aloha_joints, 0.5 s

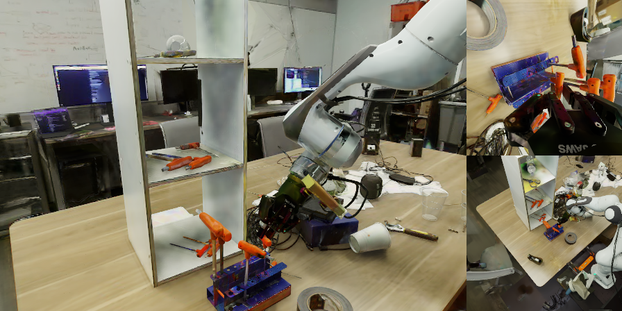R joints -50 36 36 -118 32 136 -32, 571 -20 185, 9 64 -76, 18 74 65, 16. Camera 80 428 596, 78 -56 -29, -58 -81 -1
[-0.871, 0.624, 0.631, -2.061, 0.558, 2.380, -0.565, 0.20]

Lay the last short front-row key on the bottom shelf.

[-0.913, 0.463, 0.662, -2.116, 0.585, 2.268, -0.502, 0.00]
